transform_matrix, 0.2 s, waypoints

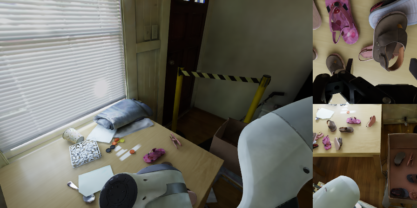R 402 620 148, 20 -17 -96, -40 88 -24, 88. Camera 176 702 754, 73 -45 -52, -51 -86 3
matrix: -0.893 -0.403 0.202 0.402 -0.437 0.883 -0.170 0.620 -0.110 -0.240 -0.965 0.148; gripper: 0.088

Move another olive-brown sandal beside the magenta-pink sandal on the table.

matrix: -0.924 -0.345 0.166 0.389 -0.372 0.911 -0.177 0.625 -0.090 -0.225 -0.970 0.146
